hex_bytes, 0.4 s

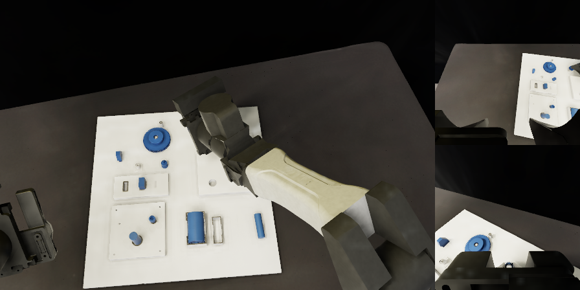R -49 700 385, -49 53 70, 82 0 57, 13. L -292 544 121, -19 70 69, 97 2 25, 74. Camera 754, 0 89 45, 100 1 0

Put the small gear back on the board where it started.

8058007F580180D800FFF800800800800800800000
